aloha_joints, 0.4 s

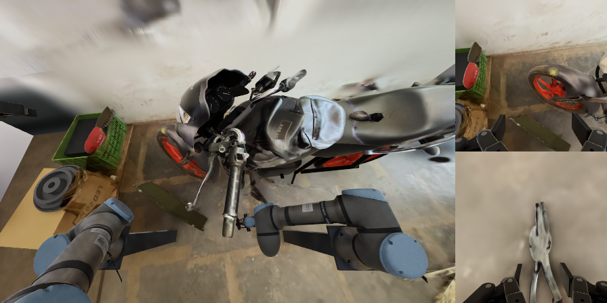R joints 4 -222 -56 8 90 -6, 106 -155 31, 0 0 -100, 99 17 0, 53. L joints -44 -52 -110 -85 70 41, 374 588 1234, 50 2 -86, 2 -100 -1, 87. Camera 80 -19 1567, 44 2 -90, 0 -100 -2
[-0.771, -0.914, -1.922, -1.476, 1.222, 0.710, 0.99, 0.073, -3.868, -0.986, 0.142, 1.573, -0.109, 0.60]

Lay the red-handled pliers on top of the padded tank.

[-0.771, -0.914, -1.922, -1.476, 1.222, 0.710, 1.00, 0.068, -3.880, -0.958, 0.119, 1.573, -0.132, 0.60]
